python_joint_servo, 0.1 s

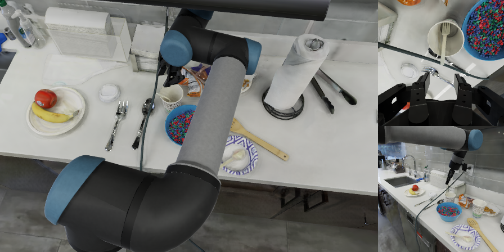R joints -198 -60 65 -85 -70 45, 697 1 230, -4 37 -93, -90 -41 -12, 40. Camera 142 -74 950, 46 0 -89, 0 -100 0
arm.servo_j([-3.456, -1.051, 1.132, -1.487, -1.228, 0.778])
arm.gripper.move(0.040)

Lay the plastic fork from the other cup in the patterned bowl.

arm.servo_j([-3.456, -1.054, 1.153, -1.510, -1.226, 0.795])
arm.gripper.move(0.018)
